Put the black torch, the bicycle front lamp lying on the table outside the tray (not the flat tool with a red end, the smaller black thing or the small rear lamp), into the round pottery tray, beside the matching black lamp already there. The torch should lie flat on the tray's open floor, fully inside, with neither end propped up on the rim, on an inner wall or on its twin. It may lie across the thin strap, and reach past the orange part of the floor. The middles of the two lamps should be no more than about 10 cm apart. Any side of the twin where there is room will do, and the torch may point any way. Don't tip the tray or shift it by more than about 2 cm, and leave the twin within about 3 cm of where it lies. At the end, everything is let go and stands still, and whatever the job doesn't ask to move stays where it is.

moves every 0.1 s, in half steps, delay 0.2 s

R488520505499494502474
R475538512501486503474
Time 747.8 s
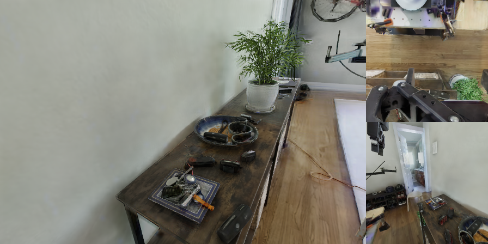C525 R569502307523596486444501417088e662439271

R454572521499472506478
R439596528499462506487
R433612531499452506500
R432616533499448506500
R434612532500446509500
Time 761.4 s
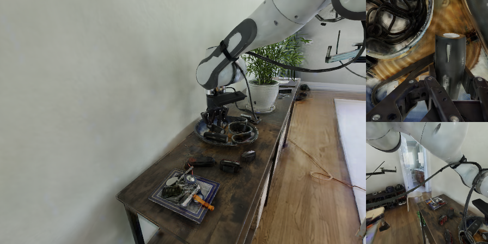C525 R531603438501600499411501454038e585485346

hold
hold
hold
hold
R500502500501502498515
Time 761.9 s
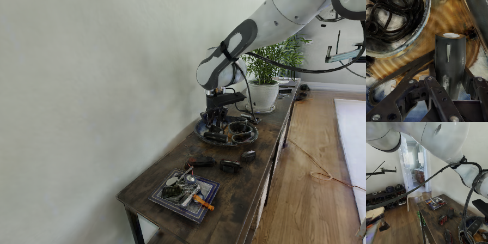C525 R531604438500600500411500455038e586485346

R500500500501500498515
R500498500501500498515
R501498498499500497508
R503482499
R503466499
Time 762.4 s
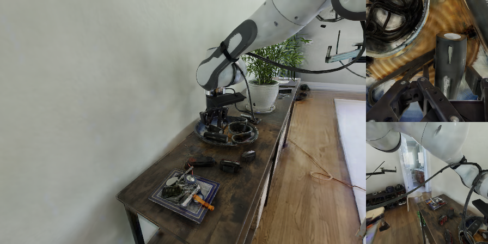C525 R530604438499600500411499455053e586485346

R504438497
R507412495
R515380485497498496536
R522358480496498495536
R536358467494500494532
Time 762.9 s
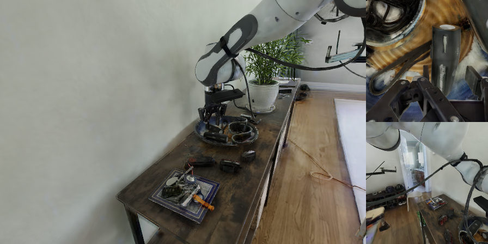C525 R528598440498600502411499455055e586483346

R547368455495500493523
R551392448495500493515
R554414443495500493506
R547446448495500493500
R540470456495500493500
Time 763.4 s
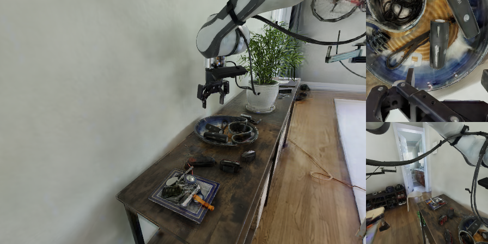C525 R530576440497600502411498455089e590472342

R534484464495500493500
R531492469496500491500
R528492474496500491500
R521490478497500494500
R513488484
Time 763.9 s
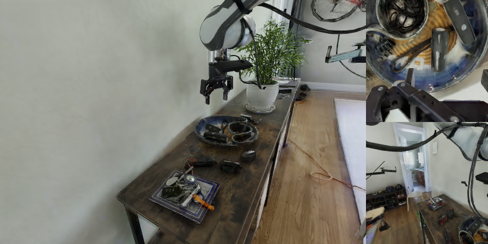C525 R533572436498600501411499455089e592466339

R508492490
R505496496
hold
R499504502
R496504503
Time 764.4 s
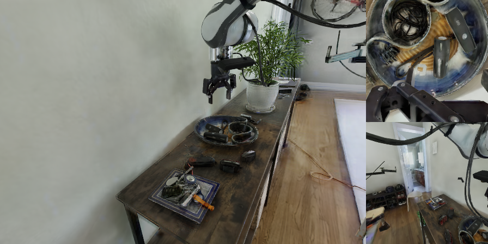C525 R535570433500600500411500455089e593464337

R495502504
R495502504
R495502504
R495502504
R497502505
R497502505
R497502505
R497502505
R497502505
R497502505
R497502505
R497502505
R497502505
R498502504
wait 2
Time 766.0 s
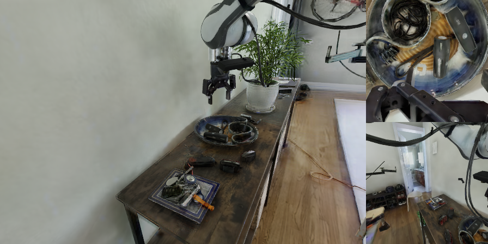C525 R535570434501600500411500455089e593464337

done
